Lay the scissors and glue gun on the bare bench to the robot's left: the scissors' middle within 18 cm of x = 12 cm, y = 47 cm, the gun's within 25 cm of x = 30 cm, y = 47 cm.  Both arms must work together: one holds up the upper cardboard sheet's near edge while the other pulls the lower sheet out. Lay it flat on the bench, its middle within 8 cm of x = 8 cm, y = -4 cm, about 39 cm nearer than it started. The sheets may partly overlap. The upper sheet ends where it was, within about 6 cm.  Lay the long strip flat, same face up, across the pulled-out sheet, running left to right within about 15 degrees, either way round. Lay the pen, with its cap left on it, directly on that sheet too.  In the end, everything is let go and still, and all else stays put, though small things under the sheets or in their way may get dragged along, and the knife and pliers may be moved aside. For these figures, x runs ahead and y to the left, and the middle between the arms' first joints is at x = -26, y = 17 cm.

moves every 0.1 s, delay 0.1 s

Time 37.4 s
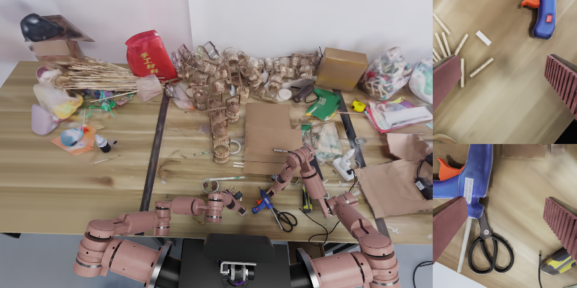C557 R576799372499600500576500564069e614751339 L530798358533591525562499422075e444751337

R536501492500493500500 L541510492500503500500
R522501496500496500500 L525505495
R510501498e515496501 L512503498
R503501500e508496502 L503500499e503501495
Le501503496
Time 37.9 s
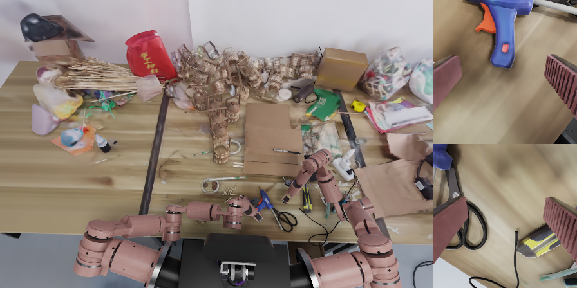C557 R587800369499600500571501571069e627753337 L544801356534591525560500420075e454747332

hold
hold
hold
L503506502500501500478
L506512505500501500478
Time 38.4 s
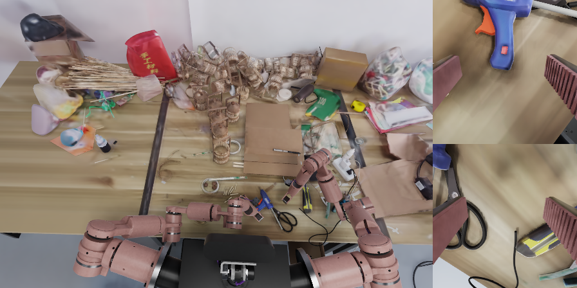C557 R587800369499600500571501571069e628753337 L544802356534591525559500420067e455747331

L508517507500501500486
L510520508
Re500500500 L505512504e504498498
L502507502e503500497
L503509502
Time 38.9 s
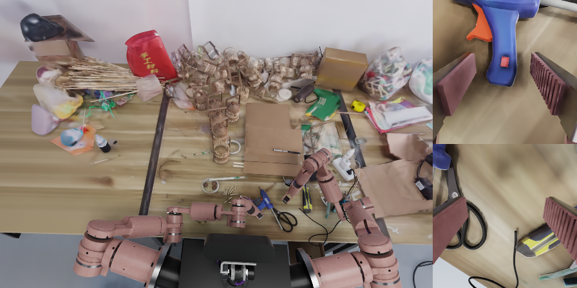C557 R587800369499600500571501571069e628753337 L548810359534591524559499419052e456746330

L502509501
Re499500500 L501504500e500498503
L501504500
L501504502501500500460
L500502501500500500460
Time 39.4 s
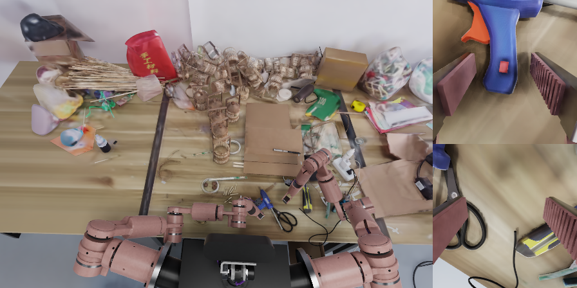C557 R587800369499600500571501571069e628753337 L549813359535591524559499419040e456746330

L500501500500500500461
L500500500500500500466
L500500500500500501466
L500500500500500500466
hold
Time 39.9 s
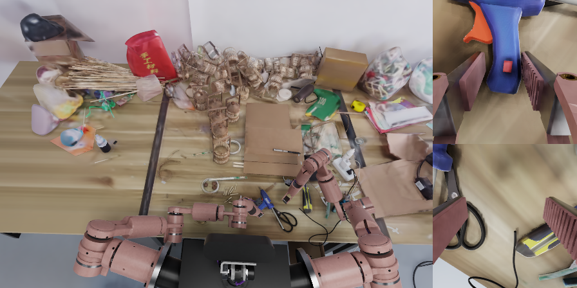C557 R587800369499600500571501571069e628753337 L549813359535591525559500419035e457746330

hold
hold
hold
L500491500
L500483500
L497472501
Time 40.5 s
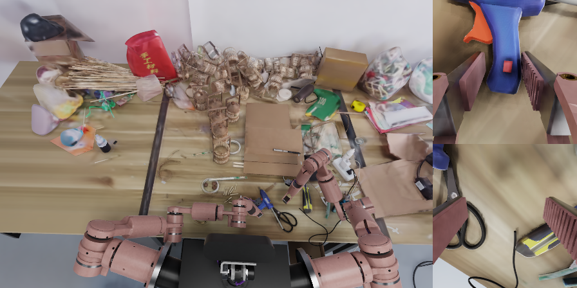C557 R587800369499600500571501571069e628752337 L548810359534591524559499419035e455746332

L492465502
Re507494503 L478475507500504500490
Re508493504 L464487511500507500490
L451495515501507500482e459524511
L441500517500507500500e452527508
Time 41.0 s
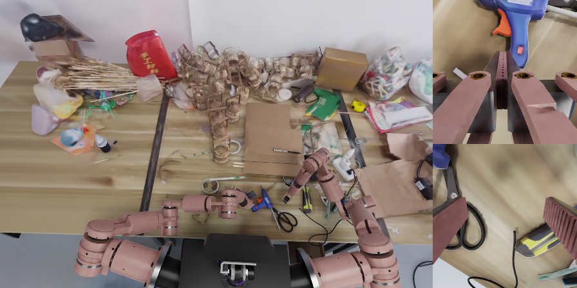C557 R587800370500600500571500571069e629751338 L534798364537591522551500414000e447748337

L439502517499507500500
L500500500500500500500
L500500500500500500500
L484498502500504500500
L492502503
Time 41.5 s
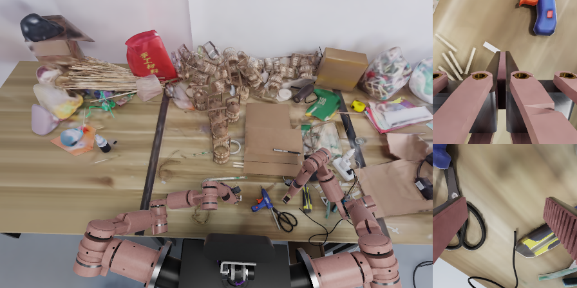C557 R587800369499600500571501571069e630751338 L519799368537591519546500411000e436753340

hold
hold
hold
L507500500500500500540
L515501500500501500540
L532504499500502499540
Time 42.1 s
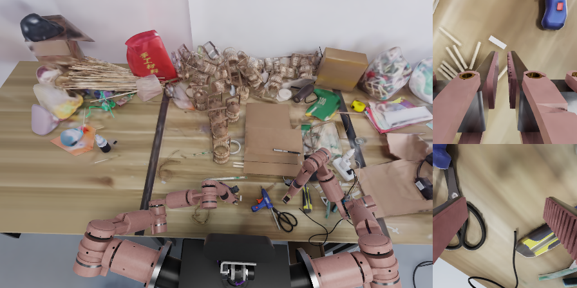C557 R587800369499600500571501571069e630751338 L523799368537591519546500411028e438752339

L546505498500502499540e535486491
L550505497500503500532e539480491
L552505496500503500518
L536502498501502500505
L521500499
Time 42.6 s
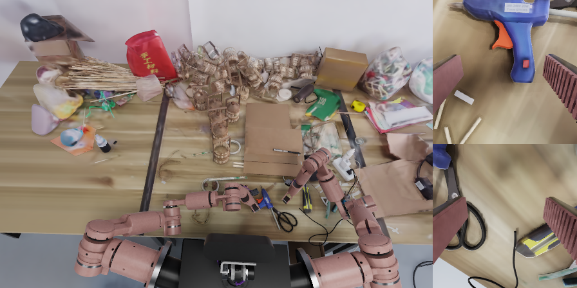C557 R587800369499600500571501571069e630751338 L548802365539590517541499409073e453743336

L509501500
hold
hold
hold
L504508501501503498494
L509515501502506495494
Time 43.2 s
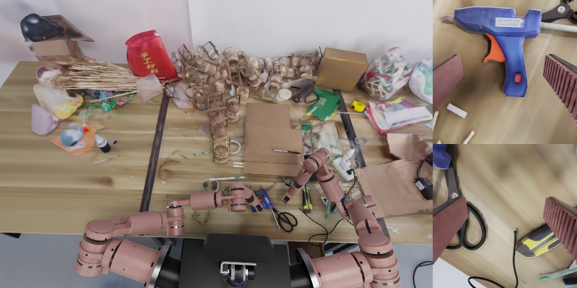C557 R587800369499600500571501571069e630751338 L552803365541589517539500408072e456742335

L509519502502506495500
L510520503502505495500
L507516502501502498500
L504512501
L504509501
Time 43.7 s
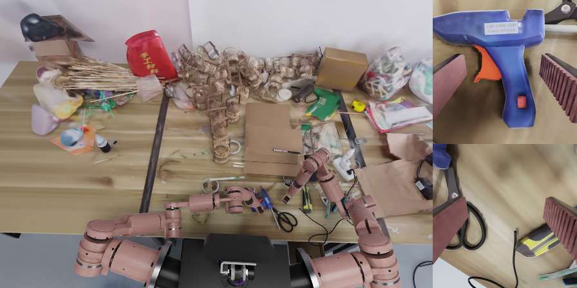C557 R587800369499600500571501571069e630751338 L555813366547587516533500405068e454745334

L503508501
L502504501500500500460
L501502501500500500460
L500501500500500500460
L500500500500500500460
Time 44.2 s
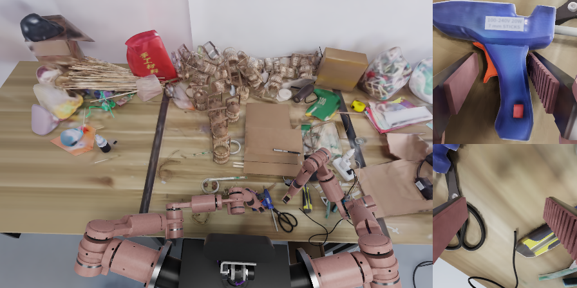C557 R587800369499600500571501571069e630751338 L556815367547587516532500405047e455744334

L500500500500500500460
L500500500500500500460
L499492500
L498485500
L499483500
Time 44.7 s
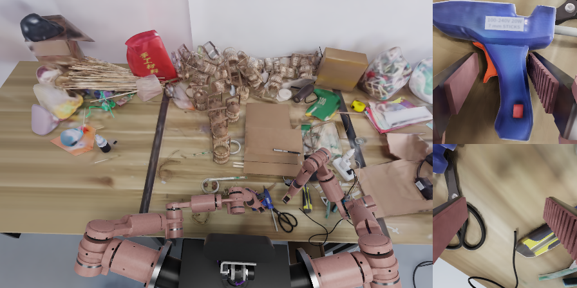C557 R587800369499600500571501571069e630751338 L556812367547587516532500405047e455744334

L499483501
L499491501
L500497500
hold
hold
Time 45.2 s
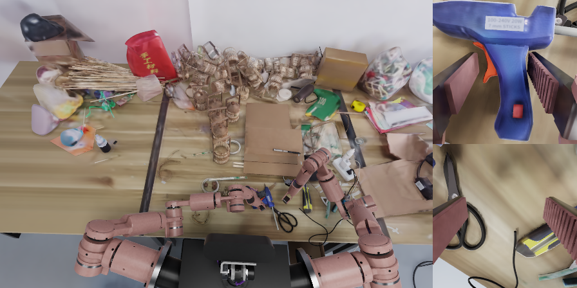C557 R587800369499600500571501571069e630751338 L556807367548586516532500405047e453744336

hold
L492498502
L484495504
L474493507
L466491509
Re506495503 L461493509500501500490
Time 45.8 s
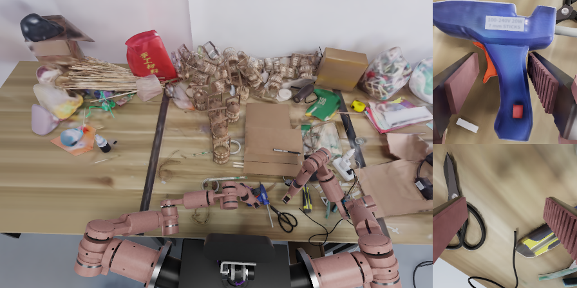C557 R587800369499600500571501571069e630751338 L546803370548586517532500405047e445748339

Re507494503 L458495510500503500490
L452498512500504500490
L448500513500504500490
L446501514500504500490
L446501514500505500490
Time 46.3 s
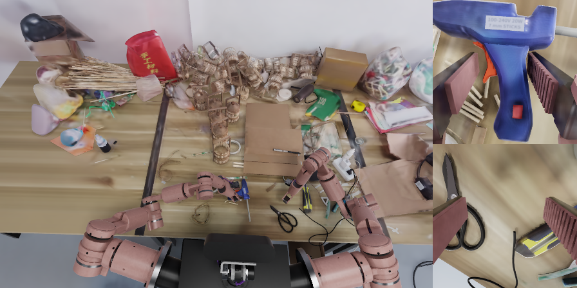C557 R587800369499600500571501571069e631750339 L520801377549586513524500403047e423754344

L447501513500505500490e458506501
Re507494503 L446501513500504500490e459504499
R495502493e504497501 L447501513499504500490
R491504486 L446501514500504501490
R480508473 L446501514500504501490
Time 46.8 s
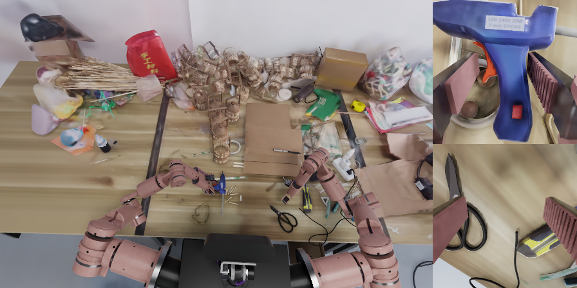C557 R585800367500600500571500571069e631750338 L491802385550586507515500401047e400754346

R473511462 L446501513500505500490
R478508469 L447502513500504500490
R485505480 L449505513500504500490
R492503490e500497502 L457512511
R498501497e505493506 L464518509
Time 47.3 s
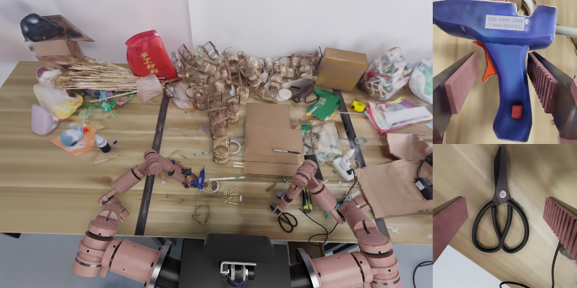C557 R575804354499600500571501571069e625755335 L464804392550586504506501400047e381750344

L472520506
L479520505
L489516502
L496512500
L499506500500500500527
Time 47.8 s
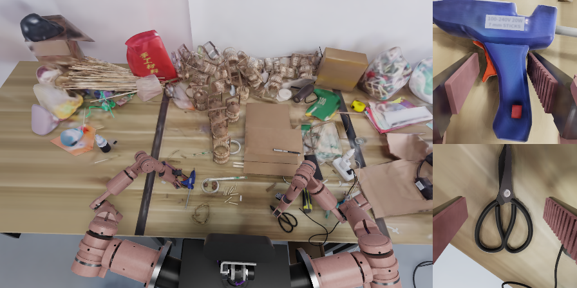C557 R575804354499600500571500571069e626754336 L455813394550586503506500400047e376751340

Re504493505 L500502499500500500527
Re504494505 L500501500500500500523
L500501500500500500506
hold
hold
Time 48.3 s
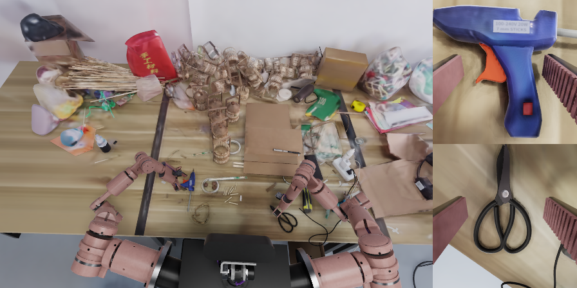C557 R575804355499600500571500571069e627753337 L455814394550586503506500400072e376751340

hold
hold
hold
hold
R500510500500500499475 L497493500
